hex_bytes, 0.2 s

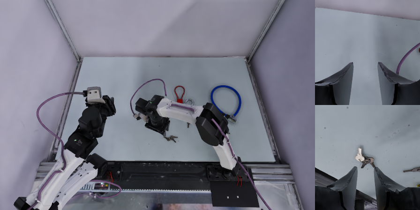R 32 915 380, 6 100 2, 46 -4 89, 26. L -221 701 443, 0 14 99, 99 -15 2, 37. Camera 966, 0 86 51, 100 0 0

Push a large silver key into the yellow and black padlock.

8008067FC8047F9800B26800800800800800800930
